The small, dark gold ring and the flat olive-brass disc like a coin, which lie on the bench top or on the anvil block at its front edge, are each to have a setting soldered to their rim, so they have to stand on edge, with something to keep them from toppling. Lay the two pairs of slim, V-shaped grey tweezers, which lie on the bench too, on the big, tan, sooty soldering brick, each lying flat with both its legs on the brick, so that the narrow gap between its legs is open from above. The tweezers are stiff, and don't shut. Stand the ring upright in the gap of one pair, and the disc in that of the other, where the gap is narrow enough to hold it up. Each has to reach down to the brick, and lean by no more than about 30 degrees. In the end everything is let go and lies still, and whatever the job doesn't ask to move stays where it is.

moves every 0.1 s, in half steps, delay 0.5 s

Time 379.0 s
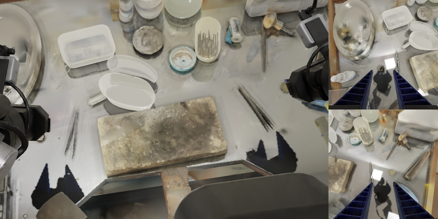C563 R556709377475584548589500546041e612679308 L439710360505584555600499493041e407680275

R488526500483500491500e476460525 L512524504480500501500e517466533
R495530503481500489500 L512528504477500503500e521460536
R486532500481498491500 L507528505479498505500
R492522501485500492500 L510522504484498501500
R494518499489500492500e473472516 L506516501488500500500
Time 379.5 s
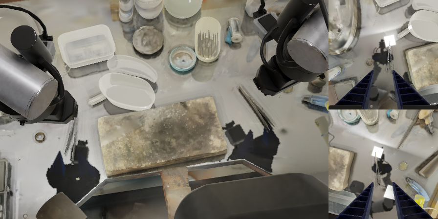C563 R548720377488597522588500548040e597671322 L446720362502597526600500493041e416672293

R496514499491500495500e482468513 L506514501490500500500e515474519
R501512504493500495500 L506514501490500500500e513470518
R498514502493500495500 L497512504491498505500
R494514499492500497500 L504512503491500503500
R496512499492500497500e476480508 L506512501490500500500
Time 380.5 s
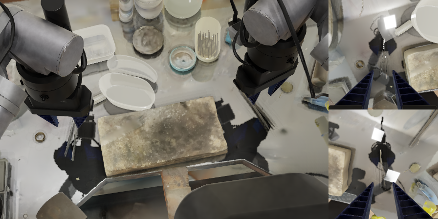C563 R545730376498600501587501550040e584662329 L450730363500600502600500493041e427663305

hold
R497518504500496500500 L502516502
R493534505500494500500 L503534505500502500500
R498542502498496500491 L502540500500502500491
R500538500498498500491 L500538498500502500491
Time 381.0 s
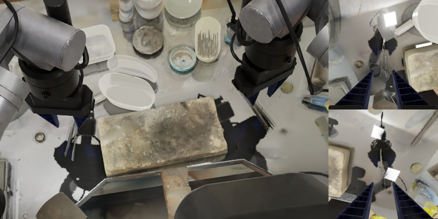C563 R545730377500600500587500550040e582660330 L450730363500600500600500493041e429662306

R502530498500500498492 L498528500500502500492
R502522498 L500524498
R500512498500500500470e502494500 L498512498500498502470e500494502
R500504500500500500471e502490502 L500506498498500502471e500492502
R506498503500500498485 L498498502500500500485
R502500500500500500492 L500500500500500500490
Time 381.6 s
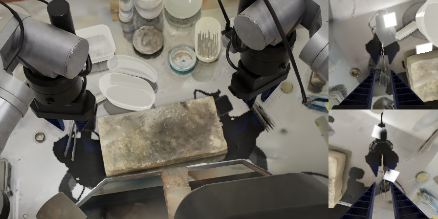C563 R545739378500600500585500553030e580663330 L451738364500600501600500491031e429664306

R502500500500500500492 L500502500500500500490
R502500500500500500492 L500502498500500500490
R494476497500508500492 L507476497500492500490
R487450494500516500492 L513450496500486500490
R473446492500526500492 L522448499502476500490
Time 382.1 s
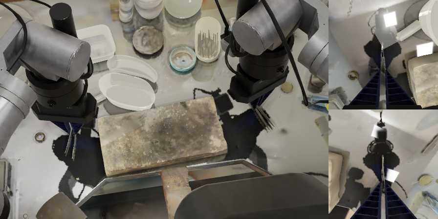C563 R544740378500600500585500553008e580662330 L451739364500600500600500492012e430663306

R467460489500534500492 L529460498502466500490
R460472484500536502492 L535470493500462498490
R456474481502536502492 L539472494500462498490e505476507
R453480478500538500492e485480504 L544480493500464500490e507476507
R449484478500536500492e479480505 L539484494502464502490
R452492482502536498492 L546490491500462500490
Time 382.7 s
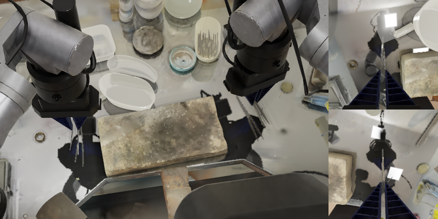C563 R541731376501600500594499535008e579659331 L454731362499600500599501511012e429660307

R449496478500536500492 L548494489500464500490
R449500478500536500492 L548498491500464500490
R450502480500538500493 L546500491500464500490e511488506
R454506481500538500492 L542504492500464500490e509488505
R460508484500532502493e484492501 L531506495502466500490
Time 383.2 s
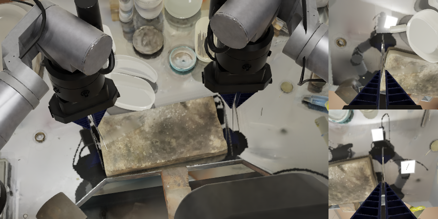C563 R529727371500600500600500499008e575656331 L465727360500600500588500547012e431657308

R475506490502520502492e492488501 L523506495502478500490
R486506496502520498493 L517508497500482500490
R484508496500522498492 L517512497500478500490
R481510493500520500492 L515512496500478500490
R488508496500516500492 L511510496500486500490e502492502
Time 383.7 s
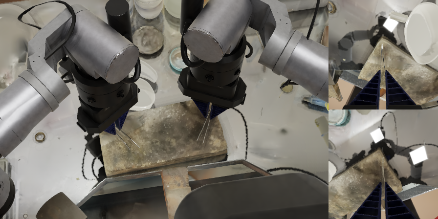C563 R517728365500600499594500465008e569657332 L475727358500600500567500574012e434657309

R492510497500506500492 L507510497500494500490e502490502
R494512497 L502508500
R496514497500502500492 L504510499500498500490
R494514497 L506512499
R494510497 L504510499
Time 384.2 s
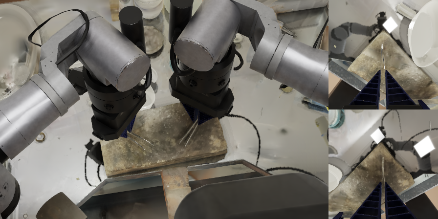C563 R513730364500600500586500449008e567657332 L480730357500600500553500585012e435658310

R498504498e500492502 L502506498
Re500490502
R504500503
hold
hold
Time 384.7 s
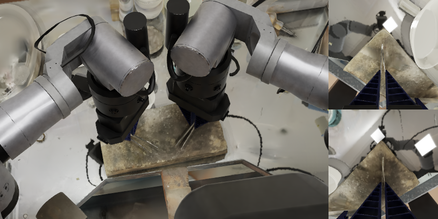C563 R512733363500600500586500448008e567658331 L480732357500600500552500585012e436657310

R500500500500502500515 L500502500500498500514
R500500500500502500515 L500500500500498500512
R500500500500500500511 L500500500500500500509
hold
hold
hold
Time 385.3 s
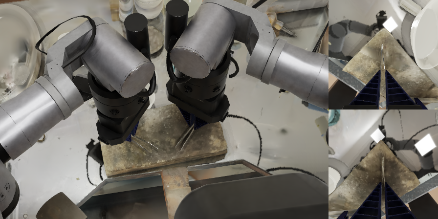C563 R512733363500600500585500448010e567657332 L480732357500600500551500586013e436658310

hold
R505486505500490500505 L494486501498508500505
R513470508498480498505 L488472500498516500505
R519472511498472498505 L485470506498524500505
R517482511496466497500 L485480506498532500500
R521490509496464497500 L483486503496532499500
R519490511496464497500 L481486503496532501500
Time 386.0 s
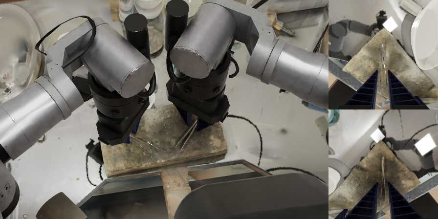C563 R512732363500600500587500451023e566656332 L480732357500600499554501584024e436657310

R524492512497464495500 L479486505496532501500
R526492512497464495500 L479488503496534499500
R528494513496462497506 L475490502496532499506e500478502
R528494514496462497506 L473492504496532499506e500476502
R532494515497464495506e494482499 L467492507498532502506
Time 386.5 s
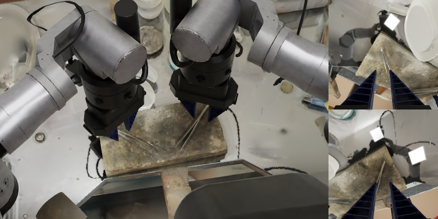C563 R517727366503600498598497481028e565653332 L475727357499600497575503566029e436655310

R534496515497464495500e494482499 L469492505498532502500
R537496520497464495500 L469494505496532501500
R535498520496464497500 L467494507496532501500
R536500518496464497500 L467496505496532499500
R538500518497464495500 L467496505498532500500
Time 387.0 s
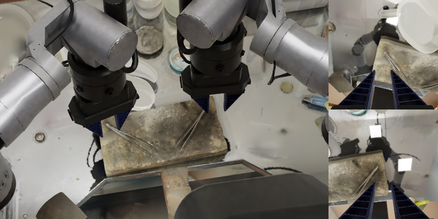C563 R524726369506600496598495517034e564651332 L469726358498600493592505538035e437651311

R540500518497464495506 L465498505498532502506
R538502518497462495506 L465500505496532501506e500484500
R540504518497464495500 L465502505496532501500e500484500
R540504518496464497500 L461500506498532502500
R540506518496464497500 L465502505496532499500
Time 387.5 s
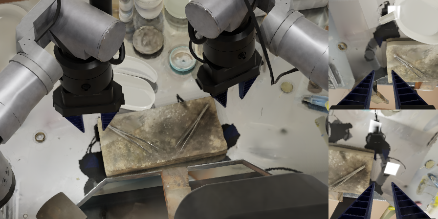C563 R533725374510599496586493550036e564649332 L461725359495599491600506507037e437650311

R538506518497464495500 L465502505496532501500
R534508517497462495500e514490500 L465506503496532501500
R536508518498462498500e518490501 L467508503496534499500
R540506518499464496500 L467508503496532499500
R534510515497462495500 L469508503498532502500
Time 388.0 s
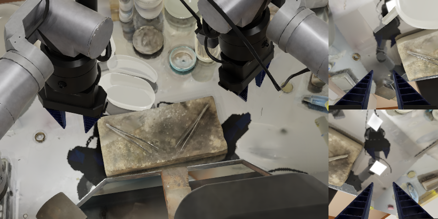C563 R542726379514599497563493578041e566649332 L453725359492599489597505475042e436649311

R530512515496462497500 L471510504498532502500
R530512513496462497500 L471510502496532501500
R528514513496462497500 L473512502496532499500e494494497
R525514510496462497500 L473512502496532499500e492492497
R525514510497464495500 L475508502496534501500
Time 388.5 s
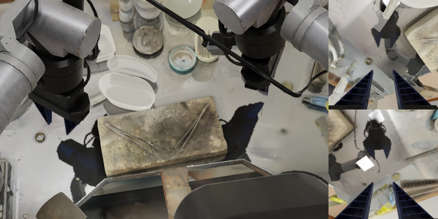C563 R551728384517598500531494595041e571648332 L445727360487599489584505446042e435649310

R521516509497462495500 L481510503496534501500
R519518509496462497500 L483512503498534502500
R517516507496466497500 L486514500496530499500
R510510502498478498500 L492510499498520500500
R504510501498490498500 L494510501500508500500
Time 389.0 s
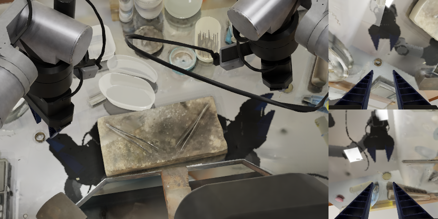C563 R558730387519598504496497600041e576649332 L438730361484598490563502422042e433649309

R506512501 L494510499
R506514501500496500500 L494512499
R506514503 L494512501500502500500
R506514501500496500500 L494512501
R504510501 L496508499
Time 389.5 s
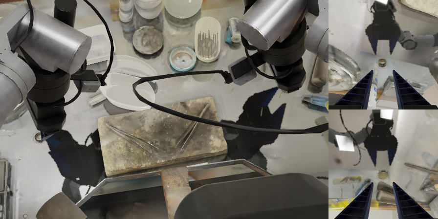C563 R561733389520598506472500596041e580650331 L436733361482598492544501410042e432650309

R502506500
hold
hold
hold
hold
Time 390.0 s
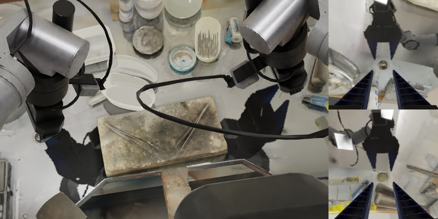C563 R562736389519598507469499595041e580651331 L435736361482598492543500410042e432651309

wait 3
R500506498 L500506500
R500514498 L502514500
R500516498 L502516500498502500492
R500514500 L502514500498502500492
R502510500 L500510500500500500495
R500508498 L500508500
R500506500 L500506498
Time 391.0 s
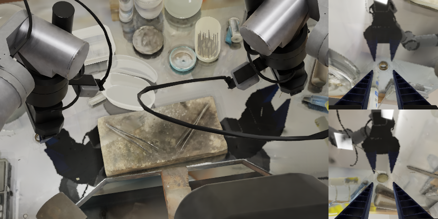C563 R562738390519598507469499595041e580652331 L435737361482598492543500410042e432652309

R498506500 L502504498
R498504500498500500460 L502502500500500500466
R498504498498500500460 L502502500500500500466
R500500500 L500500500
R500500500500500500504 L500500500500500500504
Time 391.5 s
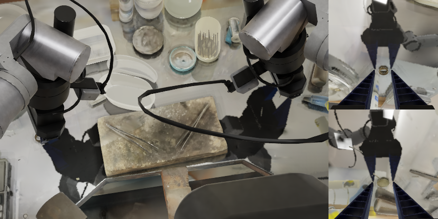C563 R562740390519598507469499595042e580653331 L435740361482598491542500409035e433653309

hold
hold
hold
hold
hold
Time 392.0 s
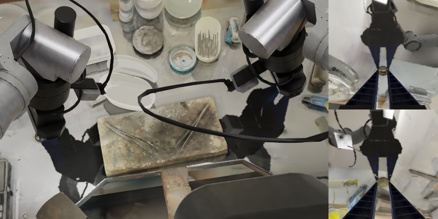C563 R562740390520598507469500595025e579653331 L435740361481598492542500409020e433654309

hold
R500500500500500500473 L500500500500500500479
R500500500500500500473 L500500500500500500479
R500500500500500500476 L500500500500500500482
R500500500500500500476 L500500500500500500482
R500500500500500500476 L500500500500500500482
R494482497502506512490 L504482501507496491490
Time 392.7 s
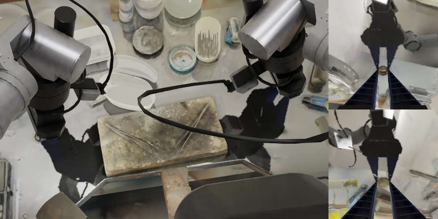C563 R562740390520598507469500595025e581653331 L434740361481598491542500409020e431653308

R491462495502512525490 L510464500515492482490
R481456491503514531490 L518456499522492477490
R470462487505514535490 L531462497524492473490
R461466480504514537490 L537468494524492473490
R457468475504516537490 L542470492522492473490
R450472470504514537490 L548474489522492473490
R448474468505514535490 L550474492524490473490
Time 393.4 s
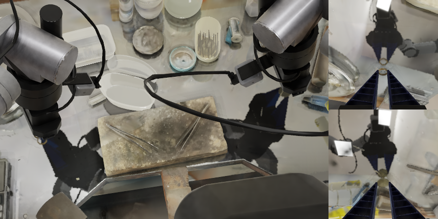C563 R561735389506600507477494597025e588650329 L436734362492600501548504412020e423650303

R443478465505514535490 L554480488524492473490
R439482462504514537490 L556482489524492473490
R439486460504514537490 L559486487522492473490
R438488458505516535490 L563486485522492473490e473512455
R438490458505514535490e537522467 L561490485524490473490e476518460
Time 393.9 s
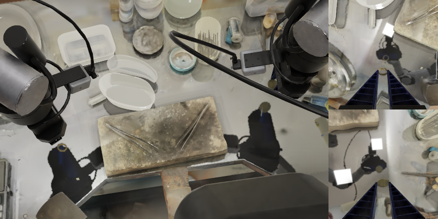C563 R550727382475596513495485599025e605647323 L447727360515596523558510419020e408645290

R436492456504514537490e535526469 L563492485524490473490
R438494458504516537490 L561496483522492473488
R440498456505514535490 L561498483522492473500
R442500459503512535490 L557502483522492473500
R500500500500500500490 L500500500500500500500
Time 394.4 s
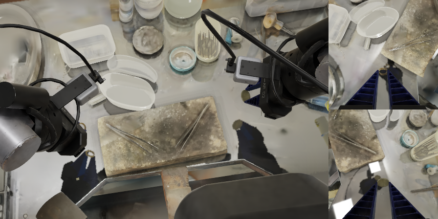C563 R534723373448582524516482597025e616648315 L461723359534582546569512429013e400647278

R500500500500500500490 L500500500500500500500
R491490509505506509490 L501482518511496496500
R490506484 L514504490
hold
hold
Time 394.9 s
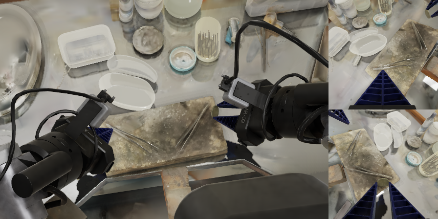C563 R523723365433567531529486595025e622653309 L473724355544568558575508434000e397652272

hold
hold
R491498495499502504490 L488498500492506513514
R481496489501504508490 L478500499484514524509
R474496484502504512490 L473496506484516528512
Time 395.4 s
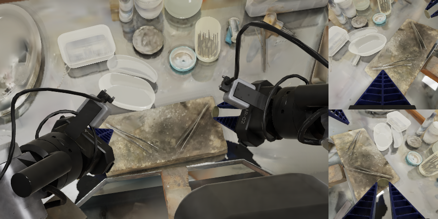C563 R522722366431564534532485593025e622653309 L473722357544565562576509436000e398650273

R473498480501504516490 L473500504481514529506
R473500480501506516490 L477500505479514529512
R474502482500506514490 L479500505480514527508
R476502482500506516490 L481504505482514527512
R480502485501506516490 L481506503482516527508
R482502485501506516490 L484508501480516527512
R484502487501506516490 L483510503480514527509
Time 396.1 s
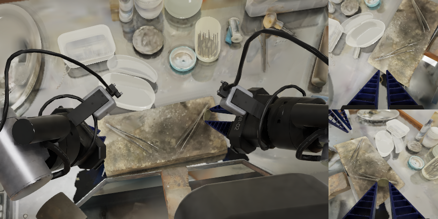C563 R516722363427556539539487591025e623659306 L467724355533584543563514424019e402645281

R485504490501506516490 L488512502480514527509
R485506492500508516490 L488512502480514527505
R489506492500508516490 L490514502480516527500e557516549
R491506493502506514490 L491516503480516527500e562520546
R494508497502506514490 L495518503482514527500
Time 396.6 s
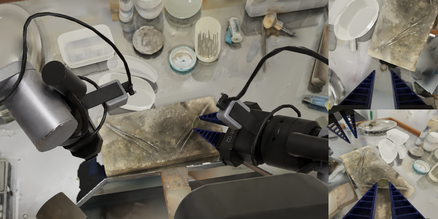C563 R511722360422544544545492589025e623671301 L462727355515596522548512413038e412644293

R496510499500508514490 L493516503484512526500
R500508500498506510490 L495510503489508517500
R500506500 L495506503495504509500
R500506502 L495508503495502507500
R500506502502502502490 L498510502495502505500
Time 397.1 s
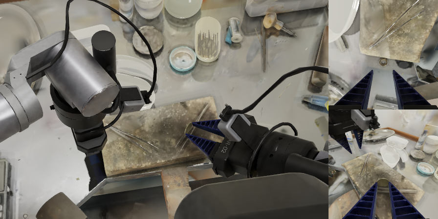C563 R508723357419532548550497586025e622683293 L460731354492600503532505405042e425647305

R500506500 L500510502497502506500
R500506502 L500510500497504506500
L500506500
hold
hold
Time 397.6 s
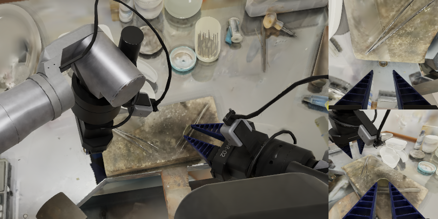C563 R508725357419528551553500585025e621688289 L459734355483598496527501404042e434649310

hold
hold
hold
hold
R500504498 L502506500
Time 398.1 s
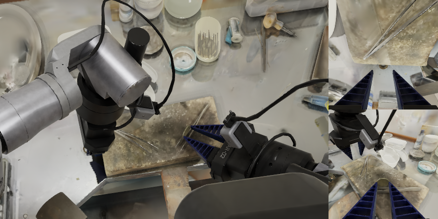C563 R508725357419528551553500585025e621689287 L459736354480598495526500403042e437651311

R499510496500502500490 L506512501
R499512496 L506516501500498500492
R502510498 L502516498500498500492
R504508503 L500514498500500500495
R502508502 L500510498
R502510502 L500508498
R502510500 L500506500
R502506500 L500504500500500500466
L500502500500500500466
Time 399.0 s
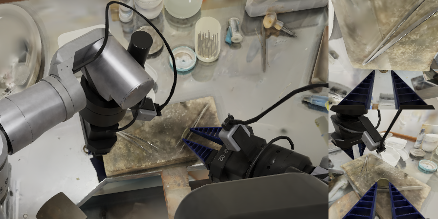C563 R508727357419528552554500584025e620691286 L460739355480598495526501403035e438652311

L500502498500498498480
L500502498500498498482
L500502498500500500482
L502502498498500500482
R503502505 L502478498501498496490
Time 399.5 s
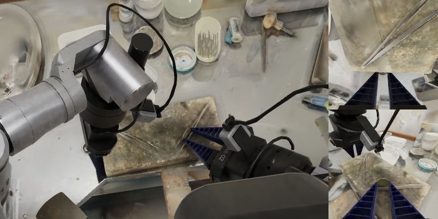C563 R508728357419528552554500584025e620691286 L460739355480598495525501403020e438652311

R505504507 L502454498505496493490
R506504511 L503446505515492484490
R507504509 L508452503520488475490
R508502511 L508460501521488471490
R508502511 L510468498521488471490
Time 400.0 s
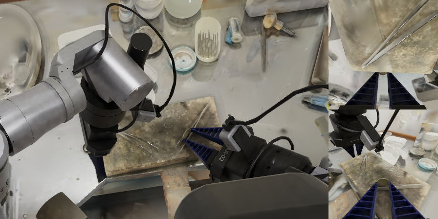C563 R508729357419528552554500584025e620691286 L460739354481598495526500404020e435651310

R507502509 L512472498521488471490
R505504507 L514474498520488473490
R501502504 L517480497520486473490
L519482497520486473490
L521486495520488473490
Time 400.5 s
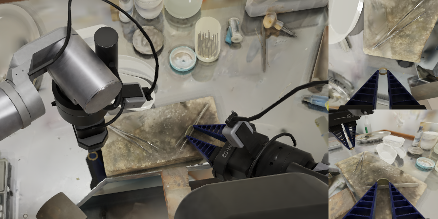C563 R510729360419528552554500584025e620690288 L461727355501599510538509408020e421646302

L523488495523488471490e458514447
L525492494521488471490e462518447
L527494494520488473490
L529496494520486473490
L532498491520488473490
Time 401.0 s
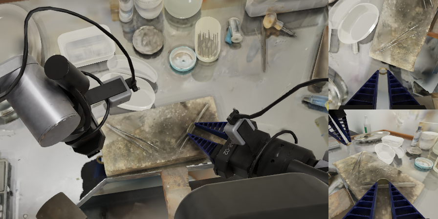C563 R510730361419527552554500584025e620689289 L466722356523592531552515416019e408645289

L534502491518488473490
L534502491518488473490
L534504491521488471490
L534506489521488471490
L534510487518488473490
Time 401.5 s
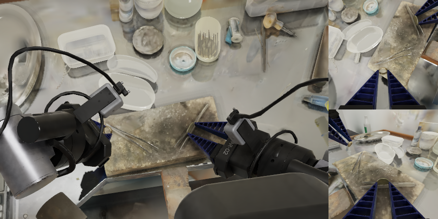C563 R510730361419528552554500584025e620689289 L472720356540576552566516427019e400650277

L530508490516488472490
L517506495509492481490
L511508496508492485490
L512504500513490484490
L511510496511490481490e525578445
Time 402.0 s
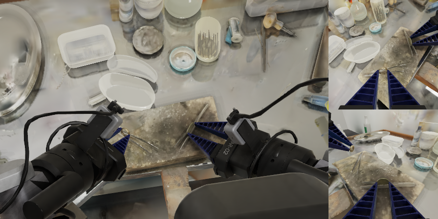C563 R510730361419528552554500584025e620689289 L481721355549552570577511438019e398663268

L502506500506494489490e518548464
L498508502505494493490
L502506502507494491490
L504514499506496489490
L502512500505496493490
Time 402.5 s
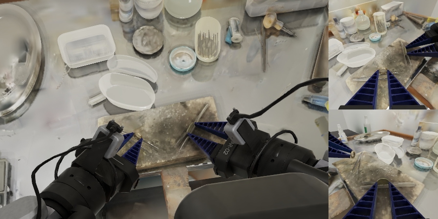C563 R510730361419528552554500584025e620689289 L486722354551536579583504444019e401681258

L498506502
hold
hold
hold
hold
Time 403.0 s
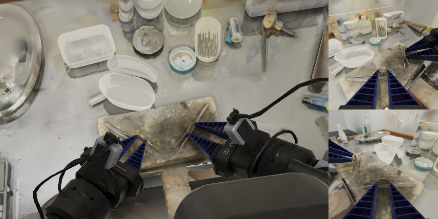C563 R510730361419528552554500584025e620689289 L487725354550528582585501448019e406691250

R500500500500500500514 L498506502500498500490
R500498500500500500512 L498514502500496500490
R502486498500500500513 L498516500
R503474496 L496514499
R507464495502500502507 L493510503
R512462490502500502505 L491508507
R516464488500500502507 L491506507
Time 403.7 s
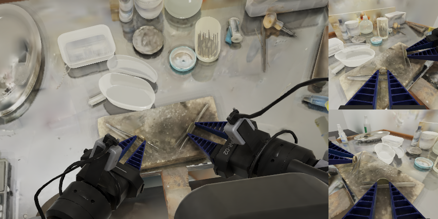C563 R510730361419528552554500584035e621688288 L486726354549527583586501449019e407693249

R514470488500500500505 L491502507
R512476490 L491500505
R509480491 L493500505
R509484493 L495500505
R507486493 L497500506
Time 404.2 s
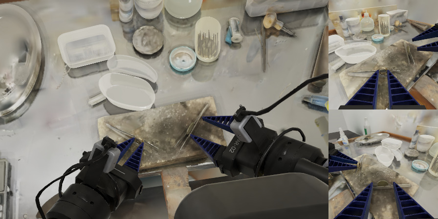C563 R513723359419528552554500584045e624685287 L485729355548527583586501450019e408694247

R505486493 L497500504
R505486493 L497500504
R505486493 L495500503
R503490496 L497500504
R498492498
